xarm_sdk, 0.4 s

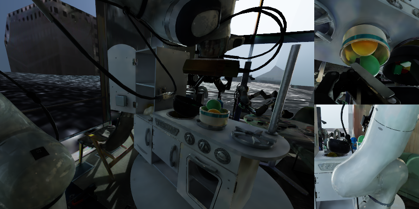R 449 -291 612, 53 2 -85, 0 100 3, 78. Camera -79 -352 687, 86 46 -24, 48 -88 4
arm.set_servo_cartesian([449.4, -291.3, 611.7, 177.9, 32.3, 178.7])
arm.set_gripper_position(753)

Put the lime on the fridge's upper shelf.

arm.set_servo_cartesian([494.0, -319.1, 629.8, 179.8, 38.0, 184.2])
arm.set_gripper_position(752)
